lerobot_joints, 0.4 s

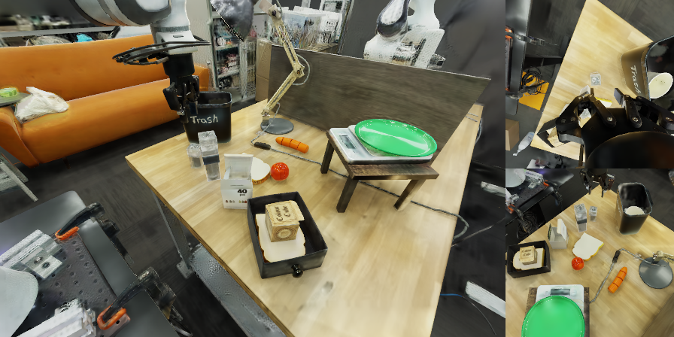R joints 40 9 -26 -132 5 140 75, 508 130 180, 0 0 -100, 91 42 -1, 52. Camera 197 -385 445, 59 50 -63, 65 -76 1
{"j1.pos": 40.2, "j2.pos": 8.7, "j3.pos": -25.7, "j4.pos": -131.9, "j5.pos": 5.0, "j6.pos": 140.0, "j7.pos": 75.0, "grip.pos": 59}

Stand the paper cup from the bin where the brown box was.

{"j1.pos": 42.4, "j2.pos": 29.6, "j3.pos": -25.9, "j4.pos": -96.7, "j5.pos": 9.6, "j6.pos": 121.3, "j7.pos": 118.7, "grip.pos": 42}
